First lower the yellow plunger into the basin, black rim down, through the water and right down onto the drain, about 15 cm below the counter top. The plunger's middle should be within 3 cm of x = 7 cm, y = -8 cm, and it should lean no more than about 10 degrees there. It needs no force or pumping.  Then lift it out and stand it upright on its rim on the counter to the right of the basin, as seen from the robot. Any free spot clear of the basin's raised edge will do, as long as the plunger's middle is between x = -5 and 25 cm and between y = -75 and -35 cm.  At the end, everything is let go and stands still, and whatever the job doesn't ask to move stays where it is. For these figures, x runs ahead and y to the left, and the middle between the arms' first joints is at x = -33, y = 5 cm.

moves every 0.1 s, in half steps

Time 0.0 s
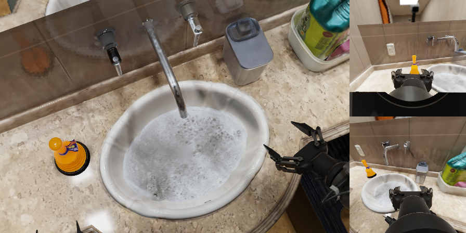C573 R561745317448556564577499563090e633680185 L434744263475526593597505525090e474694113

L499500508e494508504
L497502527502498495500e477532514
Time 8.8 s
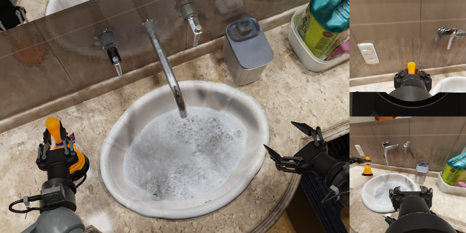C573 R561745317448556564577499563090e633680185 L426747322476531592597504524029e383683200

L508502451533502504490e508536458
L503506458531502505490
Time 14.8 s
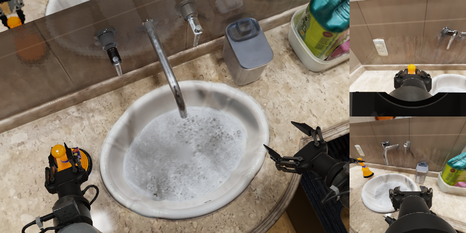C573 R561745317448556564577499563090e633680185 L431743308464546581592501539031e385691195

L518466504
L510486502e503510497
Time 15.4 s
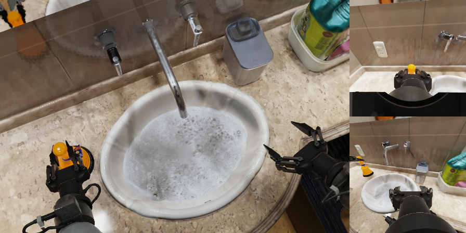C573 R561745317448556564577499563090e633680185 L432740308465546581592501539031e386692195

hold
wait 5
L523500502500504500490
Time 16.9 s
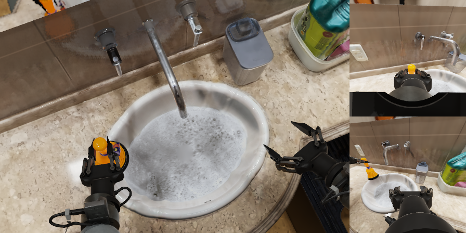C573 R561745317448556564577499563090e633680185 L458740312486546588599500516031e390700201

L560514507499518502490
L550514506500514500490
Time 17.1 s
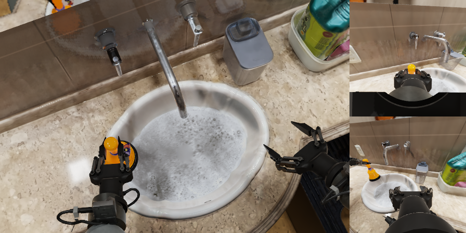C573 R561745317448556564577499563090e633680185 L464741312492546589600500509031e391701203

R488508497500498500500 L547522507498516499490
R478518495500494500500 L552532510499518502490
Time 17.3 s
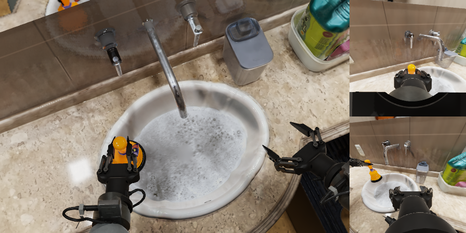C573 R560746317448556564577499564090e634680185 L470743313498545589600500503031e392702205

R477516497500494500500 L542528510499514502490e514520508
R471522496500492500500 L540538509497514501490e514520504
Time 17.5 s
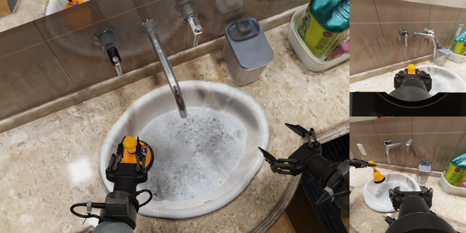C573 R557748316446557563575499566090e635681187 L475746314503546589600500497031e393704206

R459530493501488503500 L545542511500518500490
R466526494501490503500 L536540507499514502490
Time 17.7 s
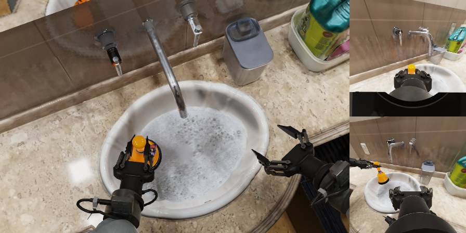C573 R554751315443556561573499569090e636682190 L480749315509545589600500490031e394705207

R464528493500490500500 L534542506497514501490
R456532491502488501500 L548544510498518499490
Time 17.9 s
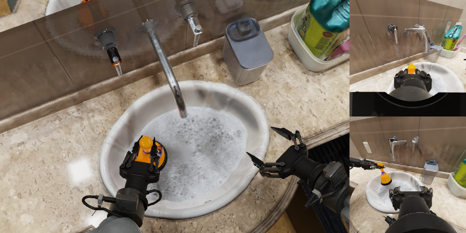C573 R550753315441555559570499571090e637684192 L485753316515546588599500484031e395706209

R464526493501490503500 L533538510499514502490
R466530494499490502500 L535540511499514502490
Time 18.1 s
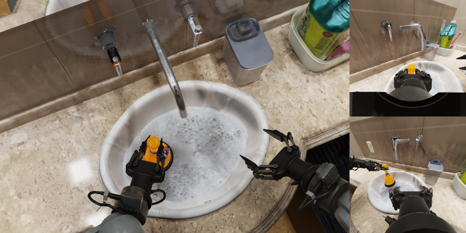C573 R546756314439555557568499574090e638686195 L489757317519546587598500478031e396707211

R458532492500488500500 L545544511500518500490
R464526493500490500500 L535538509500514500490
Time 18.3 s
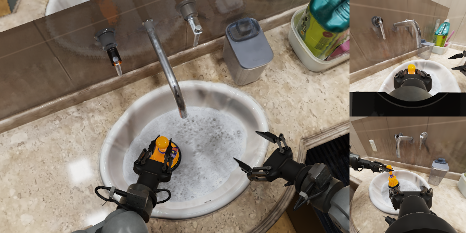C573 R542760313437555554565499576090e638688199 L494761317526546585596500471031e398708213

R463526495501490503500 L533540510499514502490e517516512
R457532494502488501500 L545544511499518502490e521518518
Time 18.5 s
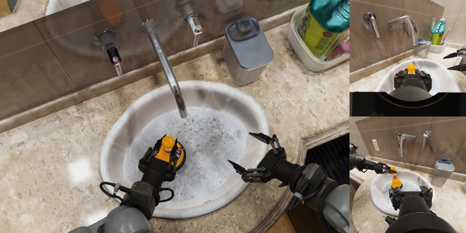C573 R538762312434554552562499578090e639690201 L499764318531546583594500465031e399710214

R466528494500490500500 L534540508499512502490
R463524495501490503500 L526546509499512502490
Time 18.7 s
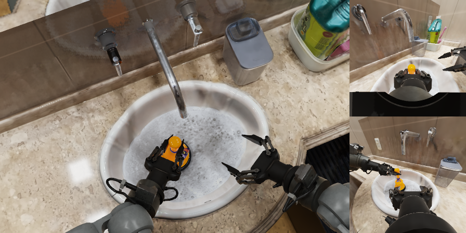C573 R535765312432554550559499581090e639692205 L503768319535546582592500461031e401711217

R458532492502488501500 L535556509500514500490
R464528493500488500500 L525548509499510502490
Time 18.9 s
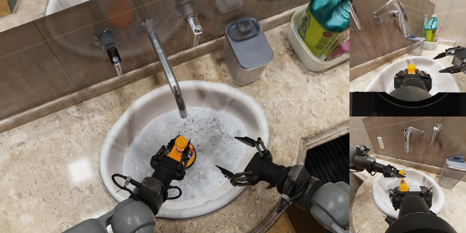C573 R531768310430554547556499583090e639695208 L507773320539546580590500456031e403712219

R469520497502490501500 L511548505
R473520497502492501500 L507546505
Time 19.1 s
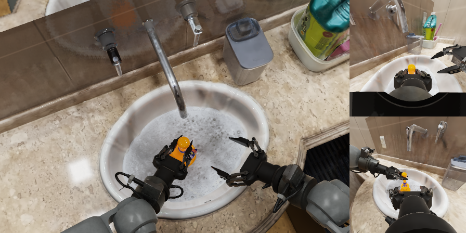C573 R528770310429553546553499585090e639697210 L508777321540546580589501455031e405713220

R476520496499494502500 L504546500
R479514497500494500500 L504538500
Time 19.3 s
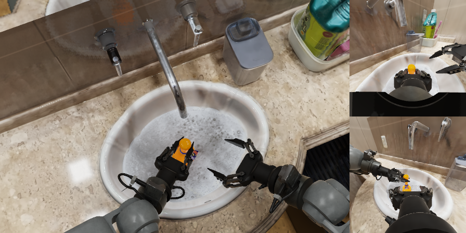C573 R526772310428553544552500586090e638698212 L509780321540546579589501455031e406715220

R486510498 L502528501
R488508497500496500500 L500524500
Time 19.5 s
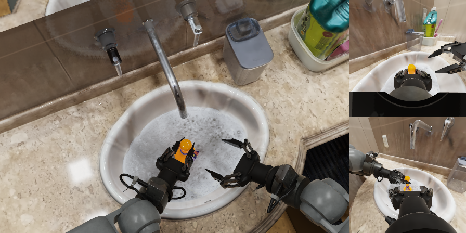C573 R524773309427553543551499586090e638699213 L510783321540546579589501455031e407716220

R490510498 L498520499e506510492
R491508500 L498520499e507510490
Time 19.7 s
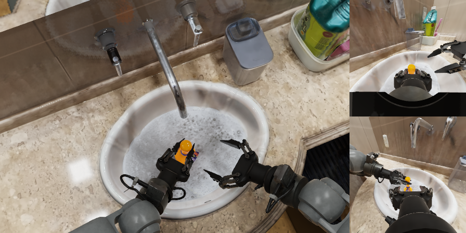C573 R523774309427553542550500587090e638700214 L510785321540546579589501455031e408717220

R492506499502498501500 L497518501
R492506499 L495516502
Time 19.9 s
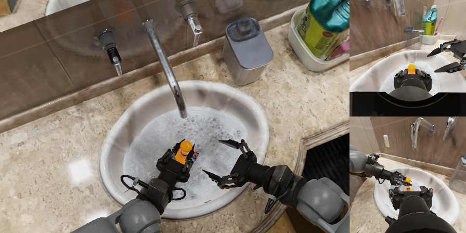C573 R522774309426553542549499587090e638701214 L510786321540546579589501455031e409718220

R492508499500498500500 L497516503
R496504500 L497512501
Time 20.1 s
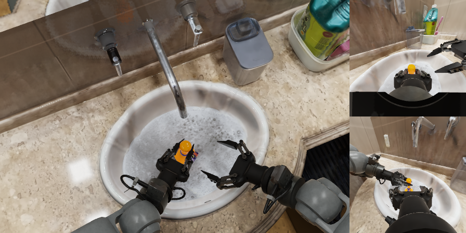C573 R522775309426552542549499587090e637701215 L510787321540546579589501455031e409718220

L498506499
L498504499
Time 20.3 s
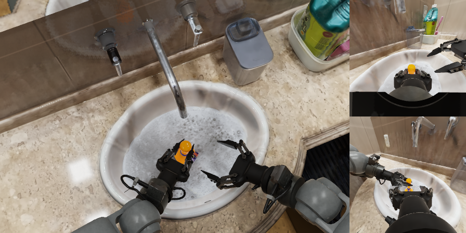C573 R522775309426553542549499587090e637701215 L510787321540546579589501455031e409718220

L498504499
L498504499
hold
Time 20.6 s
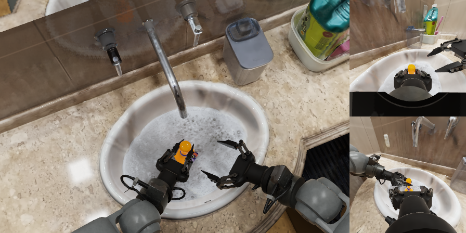C573 R522775309426553542549499587090e637701215 L509788321540546579589501455031e409718220

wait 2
L499500497500500500540
L499500497500500500540
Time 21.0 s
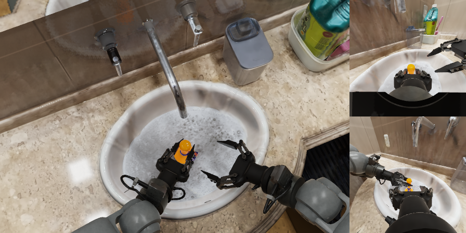C573 R522775309426553542549499587090e637702215 L510788321540546579589501455045e409718219

L493490486500500500540
L485478474500500500535
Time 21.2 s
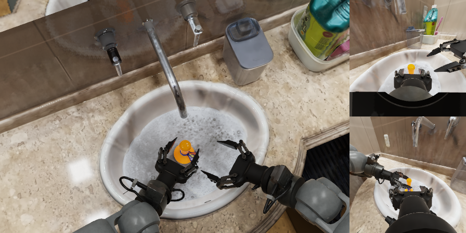C573 R522775309426553542549499587090e637702215 L508786319540546579589501455074e408717218

L478464455500502500521
L477450444500502500511
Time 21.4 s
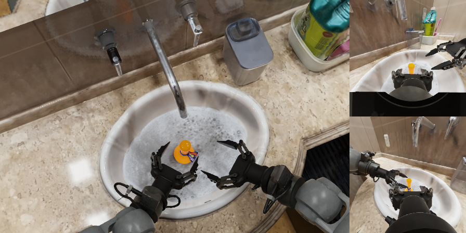C573 R522775309426553542549499587090e637702215 L505783314540546579589501455088e404715214

L473442438
L474436434
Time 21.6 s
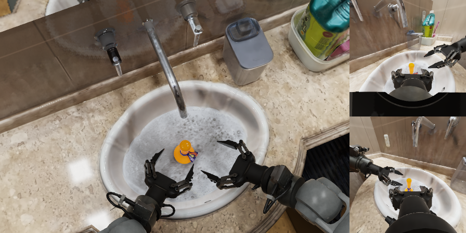C573 R522775309426553542549499587090e637702215 L502777308540546579589501455089e399711209

L473442436
L477446442e467468442
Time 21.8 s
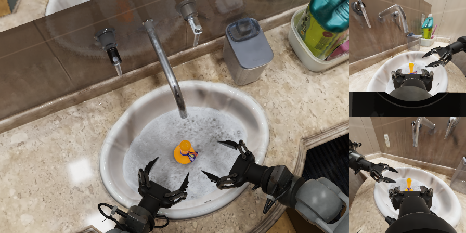C573 R522775309426553542549499587090e637702215 L499772301540546579589501455089e395707204

L484458456e477478453
L491468470
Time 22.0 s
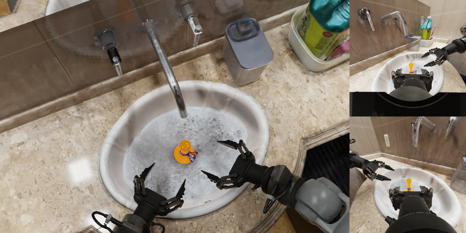C573 R522775309426553542549499587090e637702215 L497768297540546579589501455089e393705199

L497482486
L497494497
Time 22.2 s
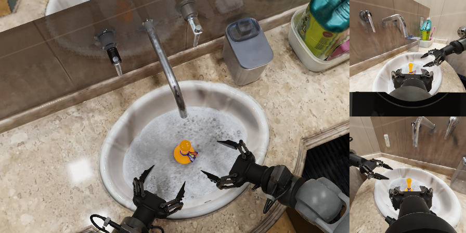C573 R522775309426553542549499587090e637702215 L497767296540546579589501454089e392704198

hold
hold
R483512508
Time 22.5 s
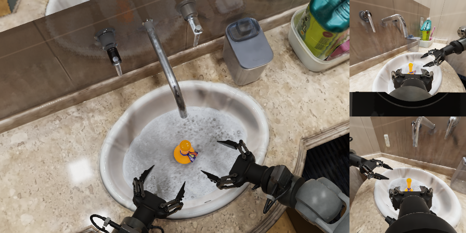C573 R521776309426553542548499588090e637702215 L497767296540546579589501454089e392704198

R469524517
R453530527
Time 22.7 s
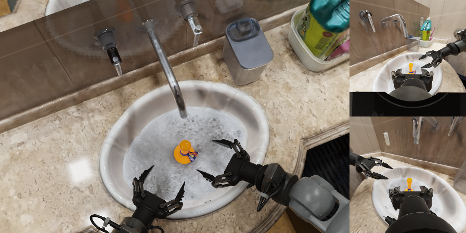C573 R518779311426553541548499588090e635706218 L497767296540546579589501455089e392704198

R444534532
R462518523e455556493
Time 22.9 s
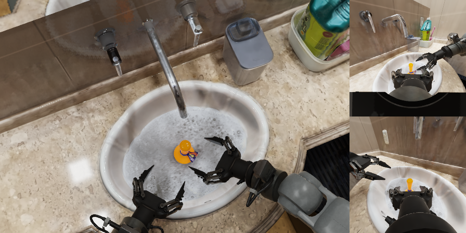C573 R513782313426553541548499588090e631712220 L497767296540546579589501455089e392704198

R464516523501500503469e445558485
R454528530499502502469
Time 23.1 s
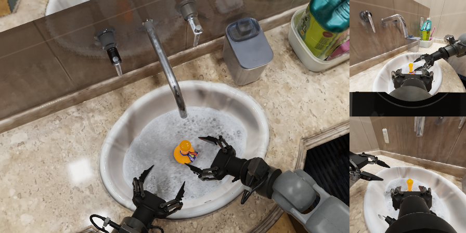C573 R510785315426553541547499588073e626718219 L497767296540546579589501455089e392704198

R464518522499504502478
R469510515501502503473e452540485
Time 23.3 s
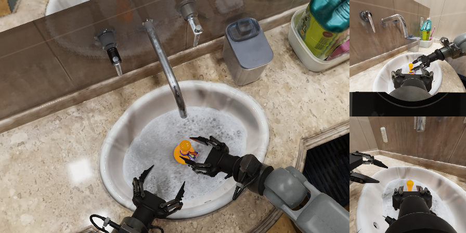C573 R506787317426553541547498588057e622722220 L497767296540546579589501455089e392704198

R469518517499500502478e443546481
R478510516498504504460
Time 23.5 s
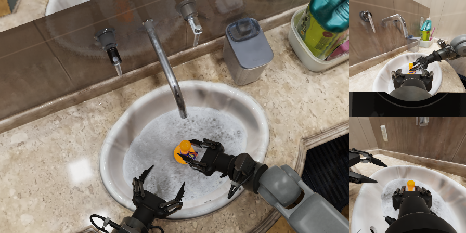C573 R503789318426553541547499588036e617726218 L497767296540546579589501455089e392704198

R493498512501504503460
R501498503500502500470
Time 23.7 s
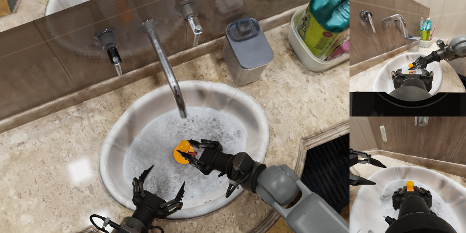C573 R503789318426553541548499588030e616726218 L497767296540546579589501455089e392704198

R501498503500502500471
R501498503500502500471
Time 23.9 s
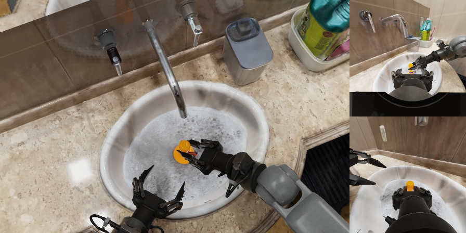C573 R503789319426553541548499588030e616726218 L497767296540546579589501455089e392704198

R501498503500500500471
R501474503
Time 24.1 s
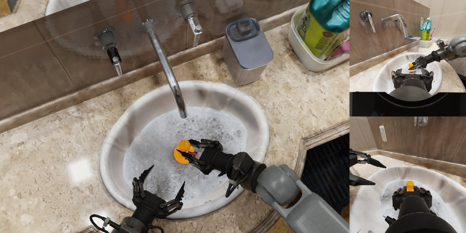C573 R503788319426553541548499588030e616726218 L497767296540546579589501455089e392704198

R502452501
R515422506e507490484
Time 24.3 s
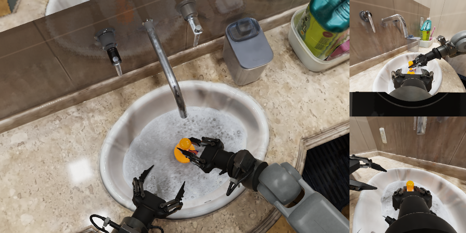C573 R504783319426554541548500588030e617726217 L497767296540546579589501455089e392704198

R530410511e514484484
R531422518
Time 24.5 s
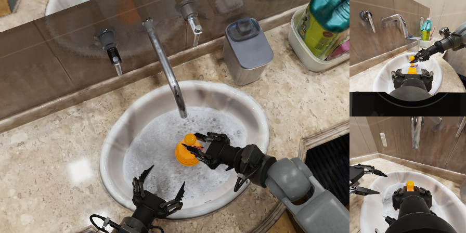C573 R507774320426553541548500588030e618724216 L497767296540546579589501455089e392704198

R526444511
R515476505
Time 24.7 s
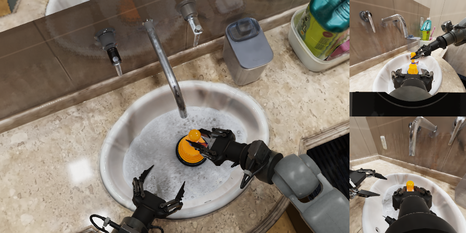C573 R509770322426553541548499587030e620723216 L497767296540546579589501455089e392704198

R504490500
R498498495
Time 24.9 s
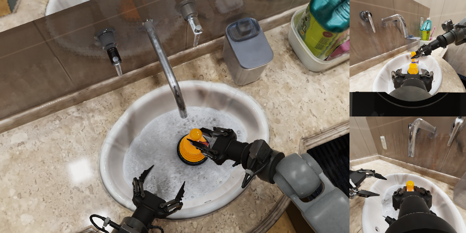C573 R510769322426553542548499587030e620723216 L497767296540546579589501455089e392704198

R497498497
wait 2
R514484504
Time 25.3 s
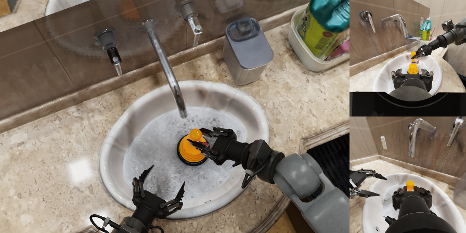C573 R510769321426553541548499588030e621722216 L497767296540546579589501455089e392704198

R528468510
R548452521502504501490
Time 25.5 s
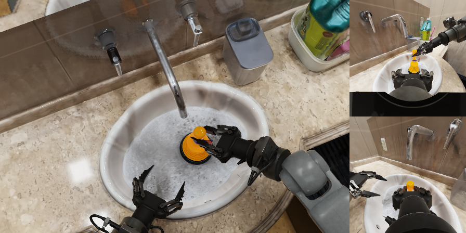C573 R513765323426553541548500588030e622721216 L497767296540546579589501455089e392704198

R556444522502506501490
R559440524501508498490e534464497
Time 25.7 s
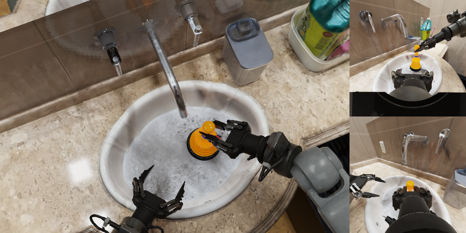C573 R519759325426552543551500586030e625718215 L497767296540546579589501455089e392704198

R559440524501510498490e536462498
R559440524503508497490
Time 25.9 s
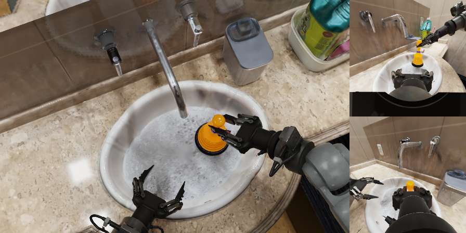C573 R525752327428552545553500585030e628715214 L497767296540546579589501455089e392704198

R559444524501510498490
R563448525501510498490
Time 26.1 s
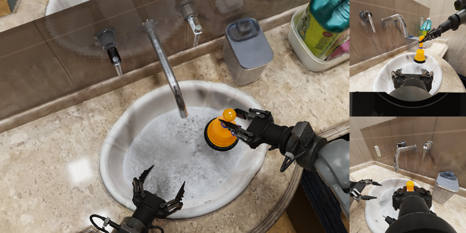C573 R531747329430553548556500583030e629712213 L497767296540546579589501455089e392704198

R567450527503510499490e531458494
R570466529503510499490e537450496
